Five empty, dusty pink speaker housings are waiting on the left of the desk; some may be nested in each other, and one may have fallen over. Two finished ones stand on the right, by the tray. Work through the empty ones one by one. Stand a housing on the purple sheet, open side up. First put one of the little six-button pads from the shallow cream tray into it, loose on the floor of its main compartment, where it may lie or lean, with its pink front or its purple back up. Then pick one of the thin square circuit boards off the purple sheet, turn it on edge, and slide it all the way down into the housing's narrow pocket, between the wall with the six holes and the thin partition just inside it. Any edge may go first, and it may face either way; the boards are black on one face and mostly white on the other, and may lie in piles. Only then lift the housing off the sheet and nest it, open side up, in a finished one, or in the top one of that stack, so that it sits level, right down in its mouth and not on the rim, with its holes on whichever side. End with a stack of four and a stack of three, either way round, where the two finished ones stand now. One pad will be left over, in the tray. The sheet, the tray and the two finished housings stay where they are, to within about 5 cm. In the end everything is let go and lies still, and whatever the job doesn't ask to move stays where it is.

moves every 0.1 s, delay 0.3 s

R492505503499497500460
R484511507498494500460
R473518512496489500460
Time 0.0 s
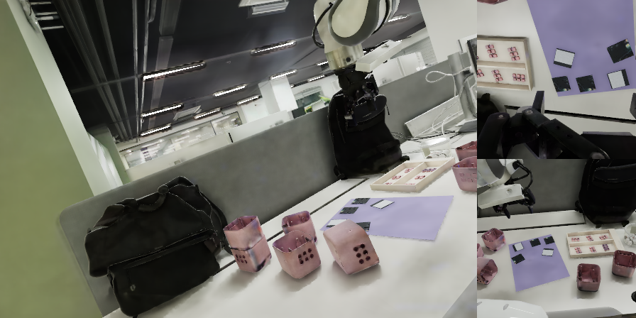C504 R594521426510596526409519463083e636419307

R463523517495486500467
R456526522495484500482
R462521520495487501493
R461521521495487501500
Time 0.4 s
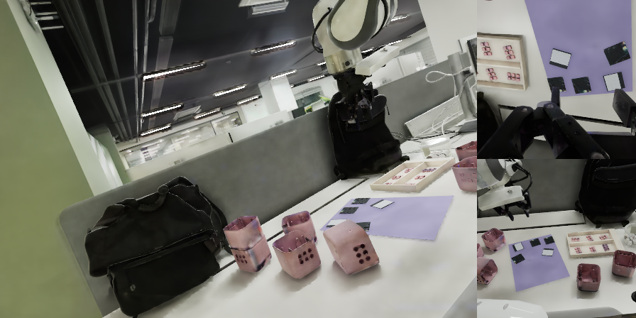C504 R591524427509596525412519457048e635419310

R460521521495487501500
R456521522495485501500
R461518518495487501500
R460519519495487502500
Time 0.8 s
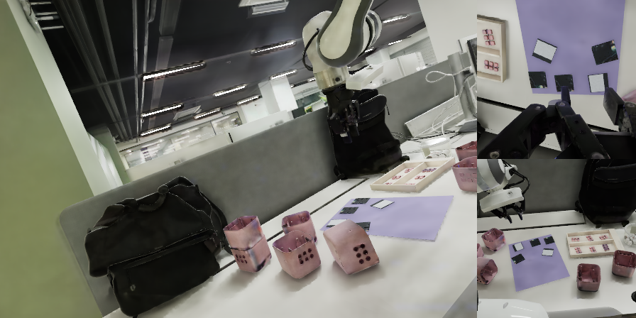C504 R582531431507597522418518445036e631419322

R458521520495486502500
R455522521494485502500
R461519518495488502500
R459520519495488502500
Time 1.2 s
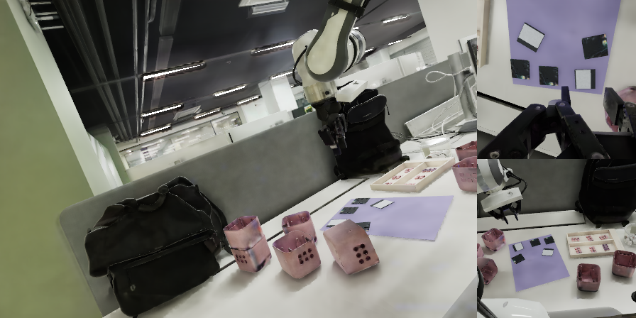C504 R572537435505598518426516434036e626420334

R458521519494487501500
R455523520494485501500
R461519517494487501500
R460520517494487501500
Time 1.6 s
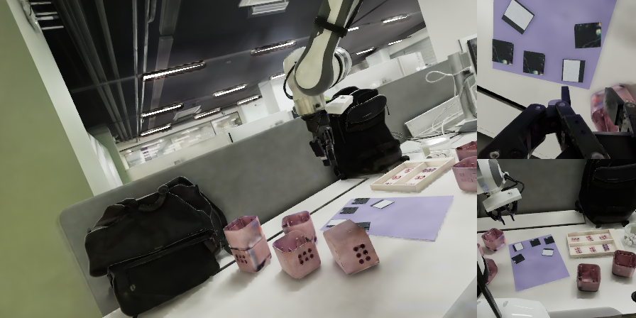C504 R563544440502599514436512425036e621424344

R460521518494486501500
R456522518493485501500
R462518516494488501500
R460520517494488501500
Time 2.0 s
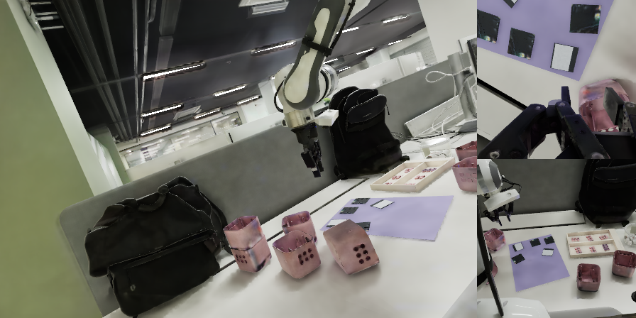C504 R553551444501599510446509416036e616430355

R459521518494487501500
R456522519493485501500
R462518517494487501500
R463520518495488501500
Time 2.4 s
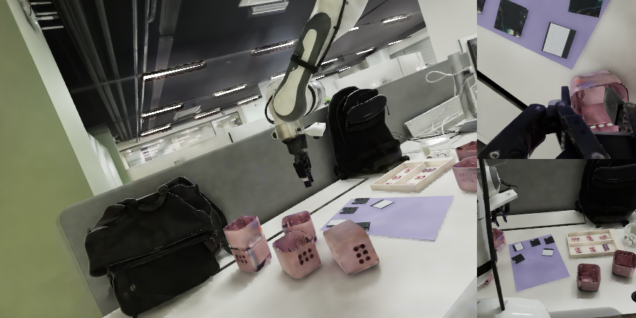C504 R543557448500600506458505410036e611437364

R466520517495489501500
R468519516496489500500
R471517515496490500500
R475514514497491500500
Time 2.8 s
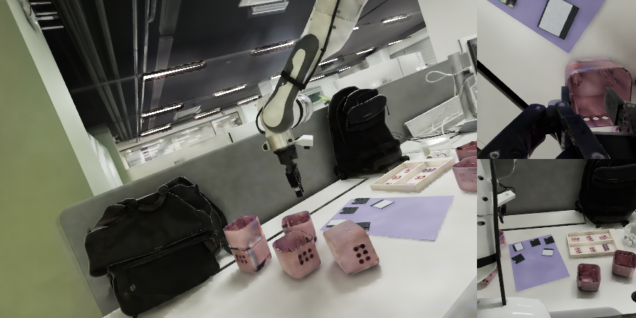C504 R534564452499600500469500405036e606446372

R480509512498493500500
R486508509499495500500
R491507507500497500500
R494507505
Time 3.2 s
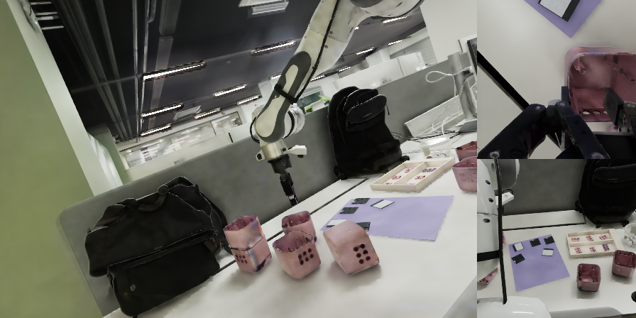C504 R527570455499600496478496403036e602454377

R495507504
R495507505
R494507505
R494505506
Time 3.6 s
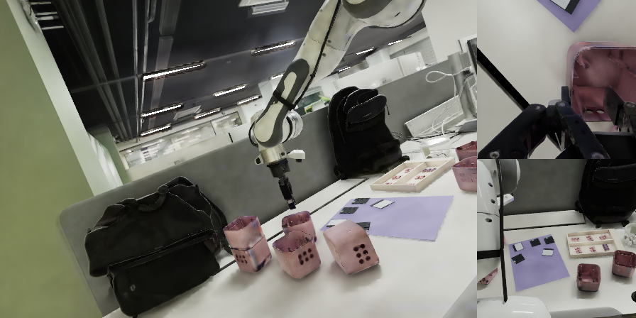C504 R525573456499600495479495402036e601458379

R494503506
R494501506
R494499506
R494498506
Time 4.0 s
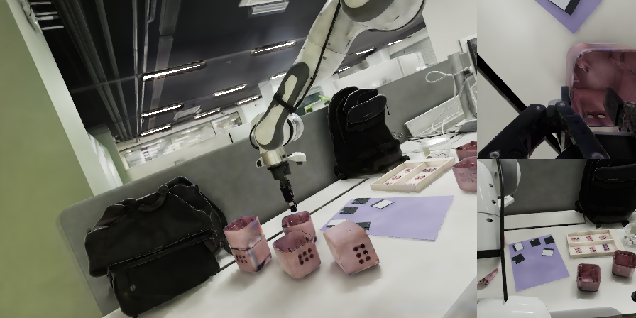C504 R525575455499600495479495402036e601459379

R494498506
R495499504
R496500503
R498501501
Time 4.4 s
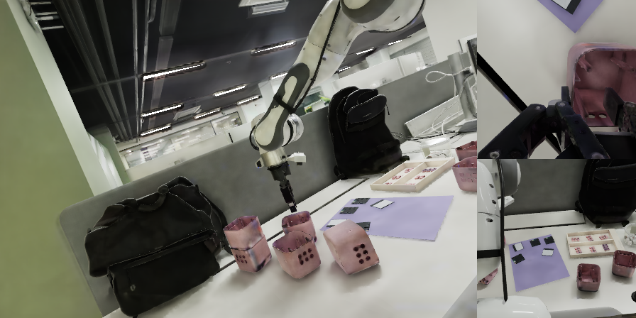C504 R525575456499600495480495402036e600459380

hold
hold
hold
hold
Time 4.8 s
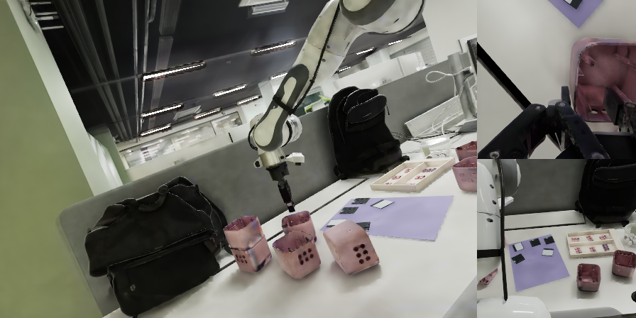C504 R524575457499600496481496402036e600460380

hold
R502502502
R503506505499501500500
R503512506
R503517506
R503521505
R502522504
R501520504
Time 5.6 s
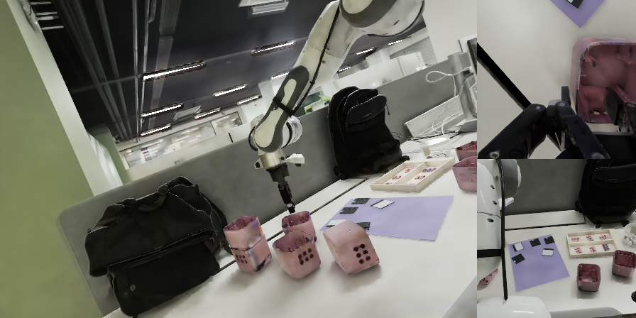C504 R524577457499600496481496402036e600462381

R502518504
R503512503
R504507502
R503503502501501500486
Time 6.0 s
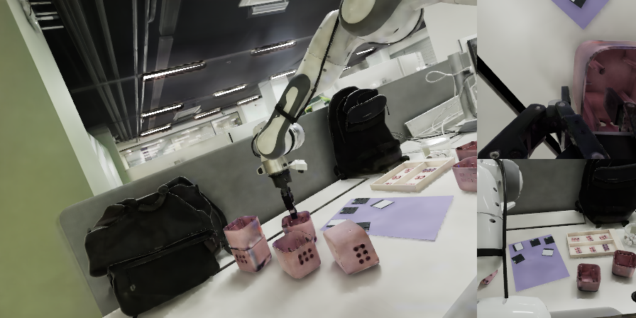C504 R524583457499600495480495402036e599465382

R503500502501501499486
R503500502501501499486
R504500501
R504500501
